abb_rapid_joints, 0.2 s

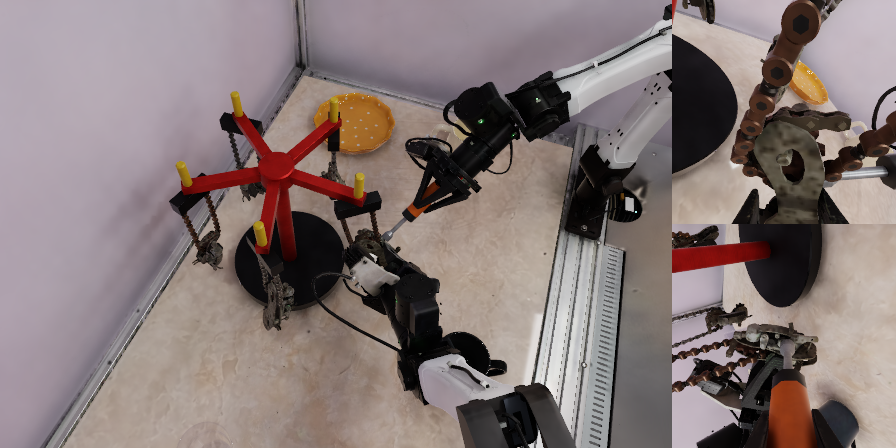R joints 35 83 56 -12 -17 85, 309 -118 176, 43 67 -61, -46 -42 -78, 24. L joints -50 115 57 43 1 -40, 349 -21 117, 61 -75 -27, -48 -61 63, 35. Camera 242 413 885, 23 -50 -83, -91 -41 0
T_ROB_R: MoveAbsJ [35.3,82.7,55.6,-12.2,-17.3,85.5], vmax, fine, tool0;
T_ROB_R: g_MoveTo 23.8;
T_ROB_L: MoveAbsJ [-50.3,115.3,56.8,43.2,0.7,-40.1], vmax, fine, tool0;
T_ROB_L: g_MoveTo 34.7;

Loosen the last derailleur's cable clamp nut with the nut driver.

T_ROB_R: MoveAbsJ [33.9,78.5,54.1,-15.2,-17.5,72.2], vmax, fine, tool0;
T_ROB_R: g_MoveTo 0.0;
T_ROB_L: MoveAbsJ [-50.5,115.4,56.9,43.6,0.9,-39.9], vmax, fine, tool0;
T_ROB_L: g_MoveTo 0.4;
